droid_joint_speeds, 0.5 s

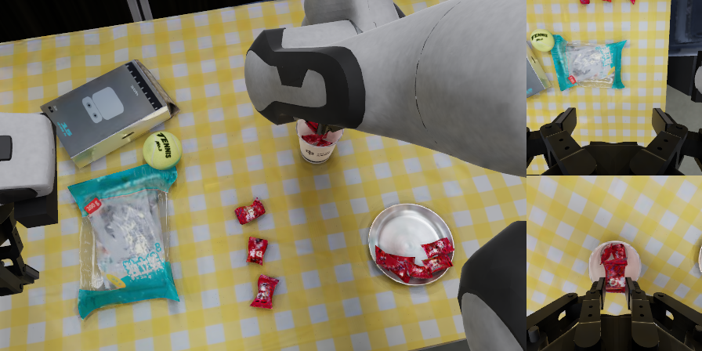R joints 42 17 -28 -127 15 140 18, 527 -116 126, -3 3 -100, -87 -49 1, 23. L joints 0 -41 1 -154 0 113 45, 332 252 321, 2 -2 -100, -100 -1 -1, 85. Camera 114 35 880, 40 -6 -91, -16 -99 0

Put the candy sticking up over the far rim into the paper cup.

[-0.34, 0.19, 0.17, 0.21, 0.44, -0.31, -0.44, 1.00, 0.00, 0.00, 0.00, 0.00, 0.00, 0.00, 0.00, 0.00]
